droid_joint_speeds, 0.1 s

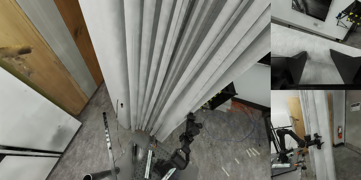R joints -12 104 46 55 -25 70, 493 -34 197, 98 21 -4, 3 -32 -95, 60. Camera -38 193 1127, 43 28 -86, 54 -84 0

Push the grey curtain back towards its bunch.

[0.12, -0.02, -0.04, 0.02, -0.01, -0.01, 0.33]
